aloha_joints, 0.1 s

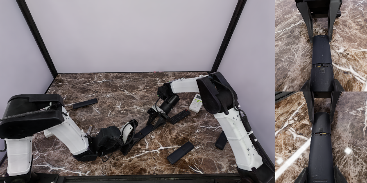R joints 35 142 103 -67 -54 -109, 276 -69 15, -56 61 -55, 74 67 -2, 37. L joints -68 115 34 51 -17 -8, 206 10 20, 57 -67 -47, -76 -65 0, 35. Camera -174 -20 663, 73 3 -68, 4 -100 -1
[-1.190, 2.002, 0.601, 0.895, -0.295, -0.144, 0.37, 0.610, 2.483, 1.795, -1.169, -0.946, -1.894, 0.39]

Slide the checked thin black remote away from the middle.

[-1.154, 2.027, 0.656, 0.858, -0.265, -0.125, 0.26, 0.615, 2.483, 1.791, -1.163, -0.951, -1.902, 0.00]
